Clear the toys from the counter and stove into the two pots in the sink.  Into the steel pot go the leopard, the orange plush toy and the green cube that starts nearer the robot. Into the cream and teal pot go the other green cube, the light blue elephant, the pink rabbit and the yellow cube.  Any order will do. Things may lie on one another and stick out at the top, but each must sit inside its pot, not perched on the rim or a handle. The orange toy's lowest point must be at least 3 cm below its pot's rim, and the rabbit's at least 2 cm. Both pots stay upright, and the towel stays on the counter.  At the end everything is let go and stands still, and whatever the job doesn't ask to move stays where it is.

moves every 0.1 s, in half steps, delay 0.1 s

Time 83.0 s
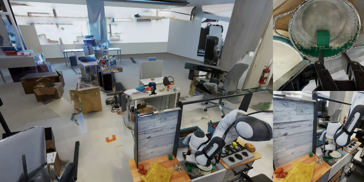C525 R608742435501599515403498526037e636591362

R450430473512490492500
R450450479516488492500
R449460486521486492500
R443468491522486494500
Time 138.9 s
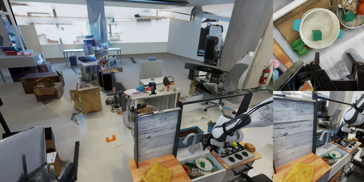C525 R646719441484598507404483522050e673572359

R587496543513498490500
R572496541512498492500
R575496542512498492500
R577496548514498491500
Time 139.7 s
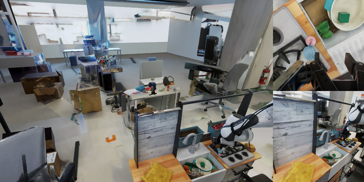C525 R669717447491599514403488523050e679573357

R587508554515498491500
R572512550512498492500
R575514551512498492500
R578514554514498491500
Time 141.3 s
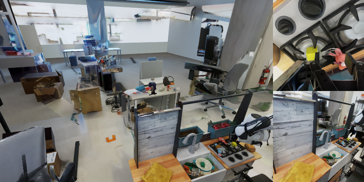C525 R714717462504596529403496525050e692584357

R542524542509496491500
R537522540507496492500
R531520538507496492500
R529516537508496494500
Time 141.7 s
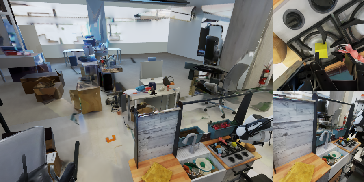C525 R718719465505595530403497525050e693588357

R528516536508496494500
R527514534508496494500
R526514532510498493500
R521514530508496494500
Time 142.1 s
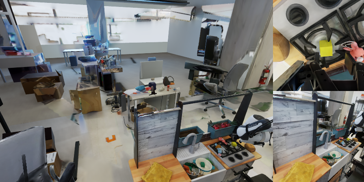C525 R721720466506595531403498526050e694590358

R515512528508496494500
R510510526506496495500
R509508524506496495500
R509508524506496495500
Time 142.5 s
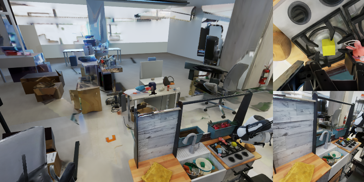C525 R722720467507594532403498526050e694592358

R507508523506496495500
R507510519505496496500
R502508514
R501504511
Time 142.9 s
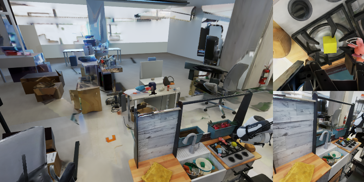C525 R723721469508594535403499524050e694593358

R499500507
hold
hold
R500498496
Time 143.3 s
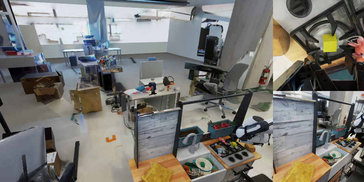C525 R723722470508593535403500523050e694595359

R500498496
R499498494
R499498494
R497498495
R497498495
R497498495
R499518503498498501500
R502534508498494501500
R502536510498494501500
R503542516498492501500
R503542521501492502500
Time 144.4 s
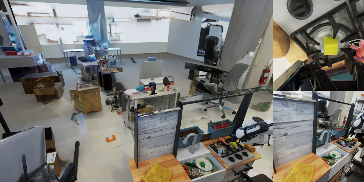C525 R724725470508594534402501522050e694598359

R502538523501492502500
R502534523501494502500
R504530522501494502500
R505528520501494502500
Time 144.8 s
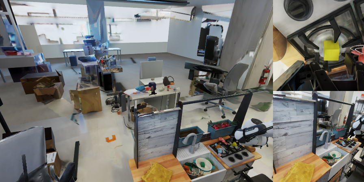C525 R724729471508594535402501519050e694603359

R505526520501494502500
R504526518502494504500
R505522515
R504516514
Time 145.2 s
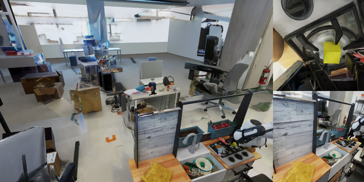C525 R724732473507593535401501516050e694607359

R505510511
R502506510
R502506510
R502506508
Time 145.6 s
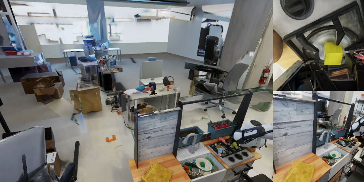C525 R724733473506593535401501516050e694609359

R503506505
R504504503
R503504501
hold
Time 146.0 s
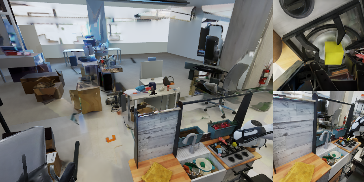C525 R724734474505593536401499516050e695611359

hold
hold
hold
hold
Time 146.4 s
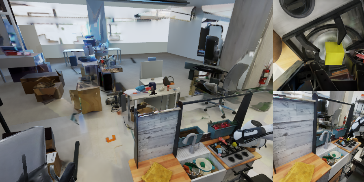C525 R724734474505593536401500515050e695611359

hold
R499498498499500498460
R499498498497500499460
R499498498497502499460
R500498500500502500463
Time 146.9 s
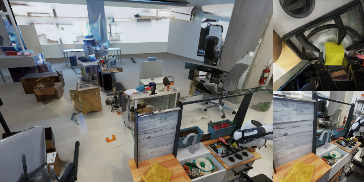C525 R724734474505593535401500515030e695611359

R498498501500502500471
R498498501500502500471
R498498501500502500471
hold
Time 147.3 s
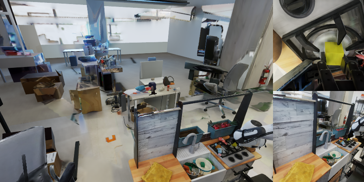C525 R724734474505593535401500515030e695611359

hold
hold
R504498498
R504498498
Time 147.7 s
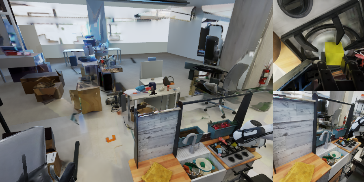C525 R724734474505593535401500516030e695611359

R504498498
hold
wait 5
R496468486
R494436474
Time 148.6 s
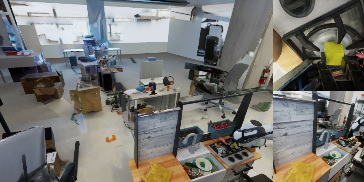C525 R724733474506593535401500516030e695608359

R476412458497492499490
R456398443496486500490
R431416433493476499490
R413436428490466498490
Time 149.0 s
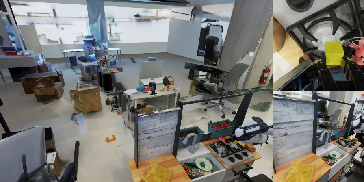C525 R721721472505594535401501513030e695597358

R416460433490464498490
R406476440493464499490
R403482448494466501490
R396486452496466500490
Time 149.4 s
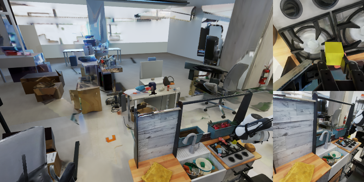C525 R710717464502595530400502499030e693585357

R415486465497472499490
R414486467497470499490
R410486469496466497490
R403486468496464497490
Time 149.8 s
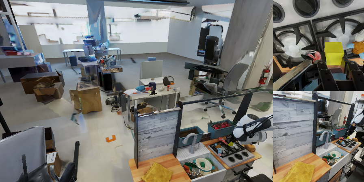C525 R698717459499596526401503487030e690580356

R398488466496462497490
R394488466495460498490
R399488468495460498490
R399488468495460498490
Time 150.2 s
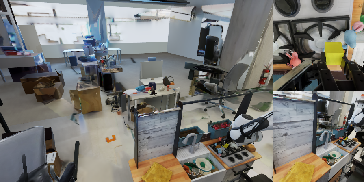C525 R684717454496597523404503472030e687576356

R400488465494460496490
R404488465494460496490
R402488464492462497490
R402488464492462497490
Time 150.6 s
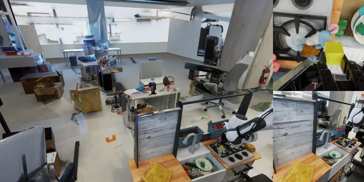C525 R670717449494598519410503457030e683574357

R400488465492464497490
R425488476496470497490
R424492474496470497490
R423496472495466498490
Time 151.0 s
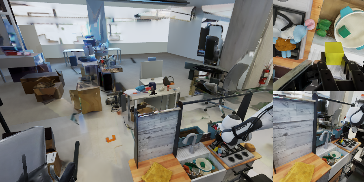C525 R658717445493599515416502446030e678572357

R414500467495464498490
R410510467492456497490
R410518467492452497490
R435544473493460499490
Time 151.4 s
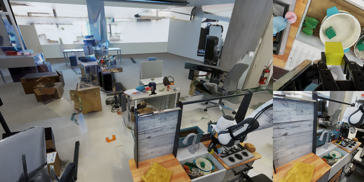C525 R647719439493599509426501433030e675573358

R458570482496472500490
R479588488498482501490
R489576501503488501490
R493570512505490502490
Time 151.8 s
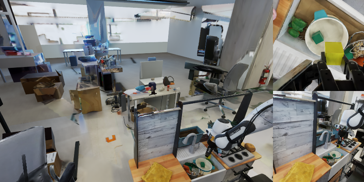C525 R643728433494600504432498427030e673576360

R492562521508490503490
R491556524508490503490
R491550524508492503490
R489544523506492504490
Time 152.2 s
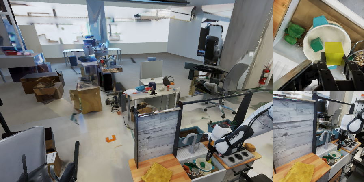C525 R645735432494600504432499427030e673582362

R487538524506492504490
R487534524508490503490
R487532524508490503490
R486532522508490503490
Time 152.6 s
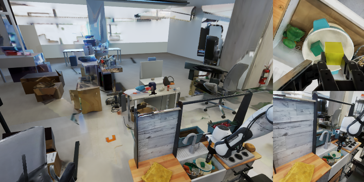C525 R646739432494600504432498427030e673585363

R486532522508492503490
R484526523508492503490
R484520523506492504490
R482514524506492504490
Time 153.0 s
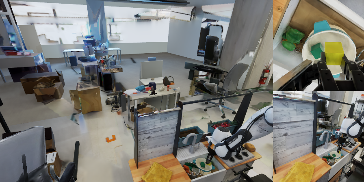C525 R646742432494600504432499427030e673587364

R482512524506492504490
R483510521506492504490
R482510519506492504490
R482510517506492504490
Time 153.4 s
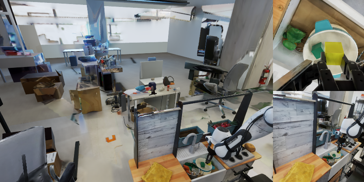C525 R646742433494600505433499426030e673588364

R484508512504496505490
R490506507
R495502504
hold
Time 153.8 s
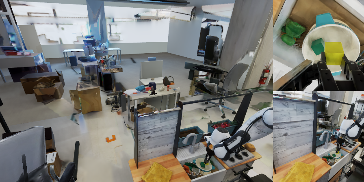C525 R643744435492599507435500424030e673590364

R502496499
R503496496
R503496496
R503496496
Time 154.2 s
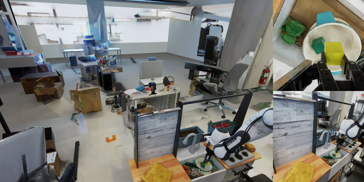C525 R644744435492599507435500424030e673590364

R502496495
R500498496
R499498494
R499498494
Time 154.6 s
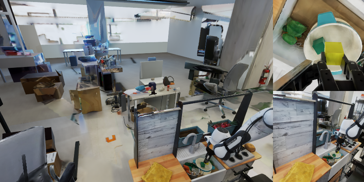C525 R644743435492599507434500424030e673590364

R499498494
R500498496
R501498497
R501496497
R502496499
R506520495
R510538493
R510542493
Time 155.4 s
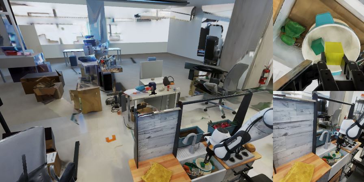C525 R644744434492599506435499424030e673591364

R512552497
R512552501
R512552507
R512548512
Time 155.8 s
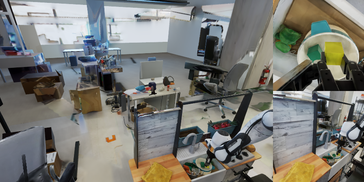C525 R645749431491599505434498425030e674594365

R511544515
R509540515
R509538515
R509536515
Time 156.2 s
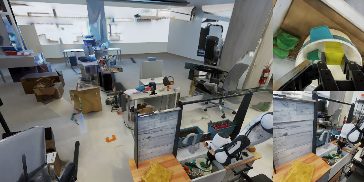C525 R645753431491599505434498425030e674597365

R509536515
R508530516
R508526516
R505520515
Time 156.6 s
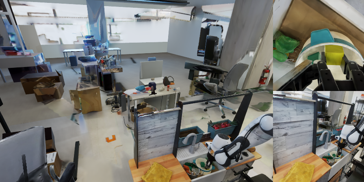C525 R646755430491599505434498425030e674599365

R507518514
R507518514
R507518514
R504516514
